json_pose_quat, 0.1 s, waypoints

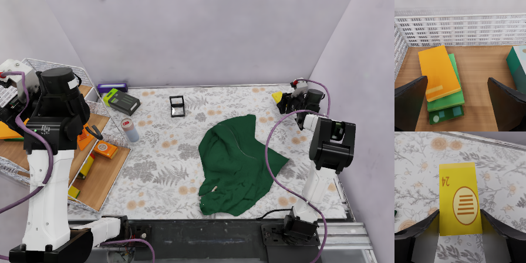R 571 -387 80, 89 24 -39, 26 -97 0, 49. L 226 457 472, 26 96 -9, 96 -27 -4, 86. Camera -121 7 903, 55 2 -84, 0 -100 -3
{"right": {"position": [0.571, -0.387, 0.080], "rotation": [0.074, -0.826, -0.107, -0.549], "gripper": 0.049}, "left": {"position": [0.226, 0.457, 0.472], "rotation": [0.421, -0.596, -0.436, -0.527], "gripper": 0.086}}

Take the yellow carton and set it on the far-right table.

{"right": {"position": [0.570, -0.386, 0.078], "rotation": [0.073, -0.828, -0.106, -0.545], "gripper": 0.006}, "left": {"position": [0.209, 0.475, 0.480], "rotation": [0.451, -0.557, -0.477, -0.509]}}
